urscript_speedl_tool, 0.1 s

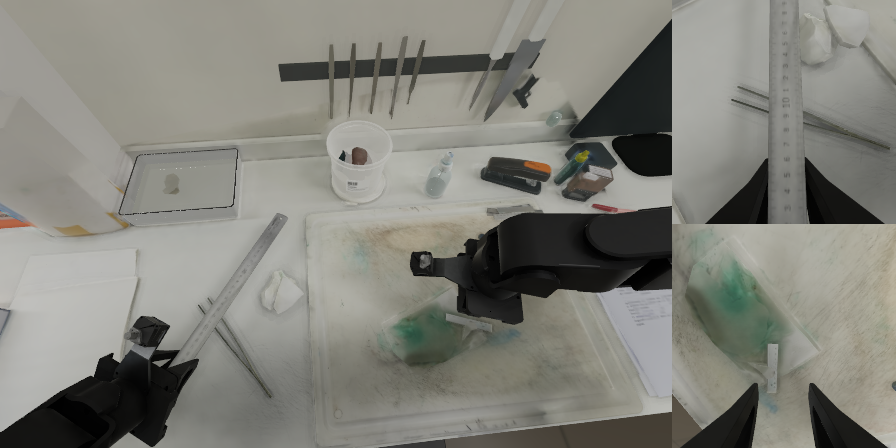R 202 449 135, -1 100 2, 20 -1 98, 38. L -213 469 45, 23 81 53, 91 2 -42, 25. Base. Camera 543, 1 86 51, 100 -1 0

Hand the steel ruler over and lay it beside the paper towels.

speedl(in_tool([-0.031, -0.037, 0.101, 0.13, 0.00, 0.17]), a=5) # right
rq_move(158) # right
speedl(in_tool([-0.147, -0.090, -0.031, 0.58, -0.08, -0.89]), a=5) # left
rq_move(255) # left
set_base([0.000, 0.000, 0.00])
